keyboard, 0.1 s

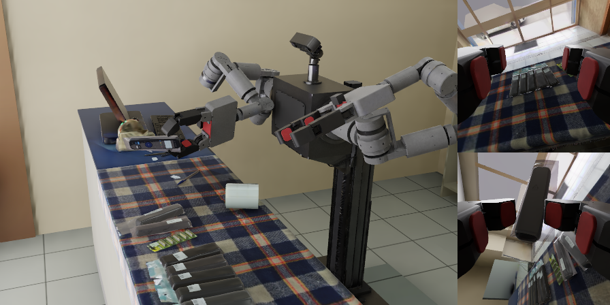R -215 567 1662, -80 14 -58, -7 94 33, 23. L 164 437 1318, -88 36 -30, -19 31 93, 106. Camera 786, 0 34 94, 100 0 0

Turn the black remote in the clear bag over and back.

R> d1 f13 s3 i7 q1 j1 x9
